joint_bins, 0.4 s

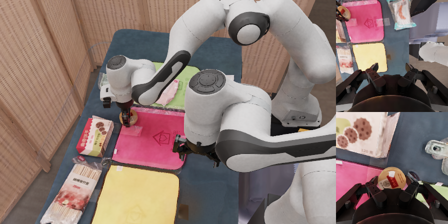R joints 12 47 6 -89 -7 136 -41, 669 -44 14, 0 -1 -100, 29 -96 1, 85. L joints 0 -40 0 -154 0 112 45, 325 245 297, -2 -1 -100, -100 1 2, 85. Camera 310 639 1036, 15 -58 -80, -97 -23 -1

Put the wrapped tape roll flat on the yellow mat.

127 128 129 128 129 128 127 135 128 128 128 128 128 128 128 255
